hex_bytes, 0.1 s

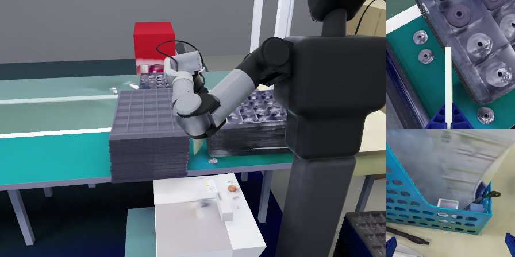R 709 578 1486, -28 58 76, 93 -4 38, 103. L 26 568 1238, 24 78 57, 92 1 -40, 5. Camera 813, 0 48 88, 100 0 0

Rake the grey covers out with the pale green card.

8008008008008008000008387DF8257FB811814FFF
